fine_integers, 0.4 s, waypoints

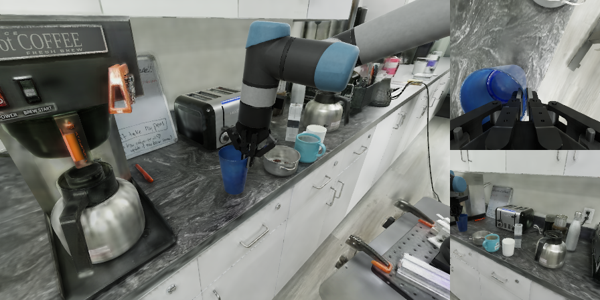R 421 351 132, 9 5 -99, -86 -50 -11, 5. Camera 47 639 425, 75 -44 -49, -52 -85 -2
42082,35062,13230,-26402,15212,-854,498

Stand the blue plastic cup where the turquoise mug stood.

41945,34971,11960,-26408,15225,-836,45
